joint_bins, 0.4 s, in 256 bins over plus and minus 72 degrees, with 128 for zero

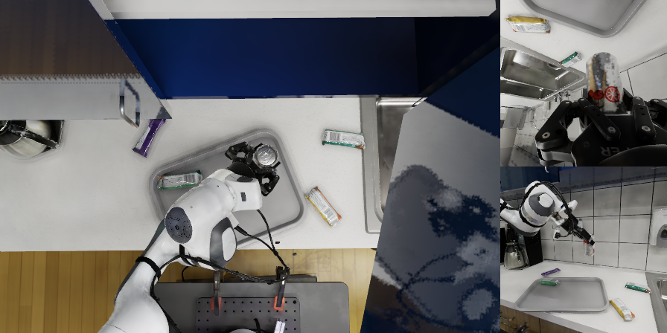R joints -71 -44 78 -152 16 169 43, 529 -63 260, 49 -53 -69, 73 68 0, 58. Camera 360 -14 1414, 12 -1 -99, 0 -100 1

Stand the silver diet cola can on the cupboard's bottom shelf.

157 123 86 133 126 110 99 53
